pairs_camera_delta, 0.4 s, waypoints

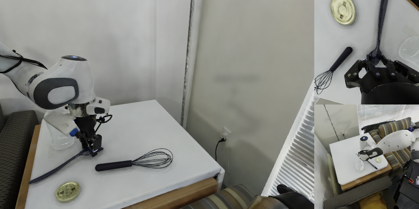R -251 171 694, -4 89 45, -79 -31 53, 53. Camera 492, 4 -89 -45

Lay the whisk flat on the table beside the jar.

position x=+6 y=-20 z=-7 rotation rx=-0.4 ry=+1.0 rz=+0.4 grip=+19
